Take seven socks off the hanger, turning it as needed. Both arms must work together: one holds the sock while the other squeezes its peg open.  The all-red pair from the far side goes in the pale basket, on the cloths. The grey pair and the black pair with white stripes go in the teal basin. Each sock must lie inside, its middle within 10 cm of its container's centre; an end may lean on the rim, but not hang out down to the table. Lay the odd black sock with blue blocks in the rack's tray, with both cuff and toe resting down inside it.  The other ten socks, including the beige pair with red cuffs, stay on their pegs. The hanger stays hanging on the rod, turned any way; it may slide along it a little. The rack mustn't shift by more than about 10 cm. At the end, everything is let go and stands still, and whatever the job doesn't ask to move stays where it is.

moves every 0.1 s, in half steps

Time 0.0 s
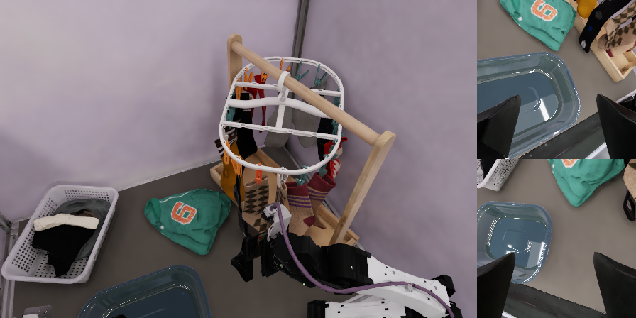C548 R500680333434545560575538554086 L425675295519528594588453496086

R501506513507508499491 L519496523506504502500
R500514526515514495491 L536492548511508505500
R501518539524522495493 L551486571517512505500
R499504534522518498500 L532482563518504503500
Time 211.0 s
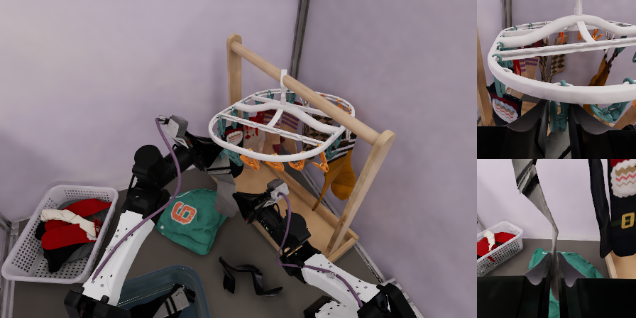C548 R493679378436476573569525568004 L485643394573480565562478424018

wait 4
R508512492
R513526484
R503532471491492505497
R487522464484484513497
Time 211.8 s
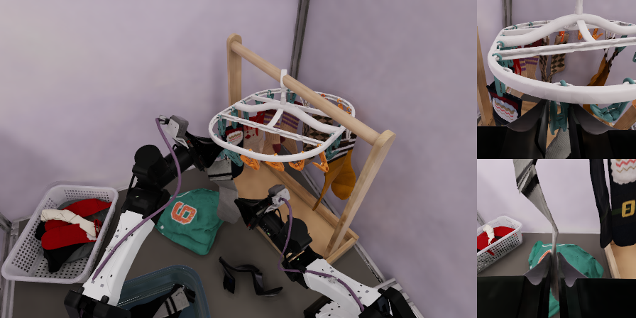C548 R494684376435478573568526568004 L485643394573481565562478424018

R471508460476478522497 L497490497503498499514
R459508457469474526497 L493478495503496497500
R449516451463470526497 L490466492504494495509
R447520452459468526497 L489446485511494494500
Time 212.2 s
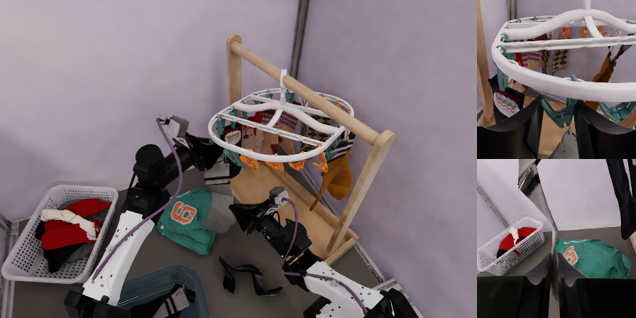C548 R490683370431478569557542571004 L485645395571484568564476427031

R444522453457470525497 L495430476515494491504
R442524452455470525497 L498414469519494491505
R428526450454472522497 L501400461522494488512
R419522451455474520497 L502386453525496487508
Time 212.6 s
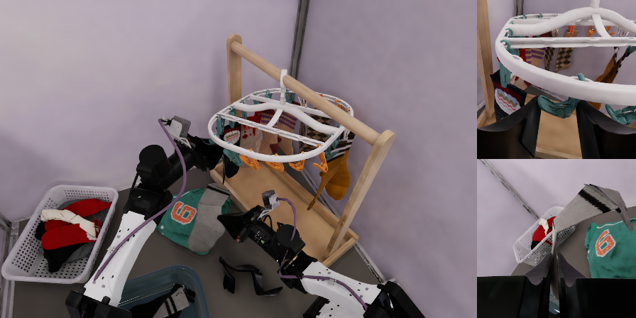C548 R481686362423482561540562568004 L485646396568486572568474431040

R432516465464482518497 L499382450527498487505
R432500471469488517497 L494370448530498486508
R430480475471492523497 L488358445535498484508
R444466483483496521497 L485360448535498484506
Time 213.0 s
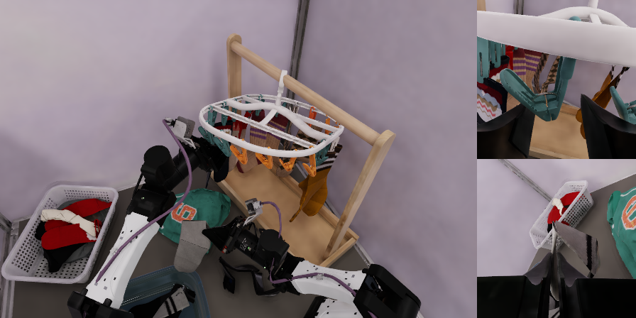C548 R470692355418491556531575558004 L487645395566487574569473433049

R466460494490500518497 L485366448534500486500
R472462499492502518497 L487366447534500486500
R454462481490500520497 L488374452534502486500
R431466458485496520497 L488376452531502487500
